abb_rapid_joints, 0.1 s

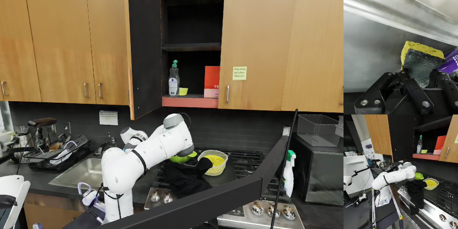R joints 143 -73 -104 -124 -111 106 145, 537 285 183, 43 -10 -90, 74 60 29, 43. Camera -487 -521 861, 85 48 -22, 49 -87 0
MoveAbsJ [142.6,-72.6,-104.4,-123.7,-110.9,105.7,145.0], vmax, fine, tool0;
g_MoveTo 43.0;

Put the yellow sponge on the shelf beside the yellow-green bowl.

MoveAbsJ [136.9,-70.1,-97.9,-127.8,-105.6,103.1,140.9], vmax, fine, tool0;
g_MoveTo 3.2;
